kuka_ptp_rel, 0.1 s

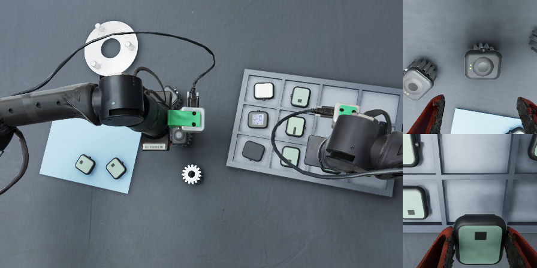R joints 23 124 -58 -18 -82 80, 360 -300 82, 0 0 -100, -20 -98 0, 37. L joints -28 172 -89 14 87 7, 431 15 101, 0 -1 -100, -100 2 -1, 58. Camera 298 -215 852, 15 21 -97, 0 -98 -21

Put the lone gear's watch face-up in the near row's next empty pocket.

R: PTP_REL {A1 -1.76, A2 0.53, A3 -1.25, A4 -1.74, A5 1.03, A6 -0.81}
R: GRIP(24.2)
L: PTP_REL {A1 1.61, A2 0.46, A3 -1.15, A4 1.68, A5 -0.32, A6 0.62}
L: GRIP(58.7)
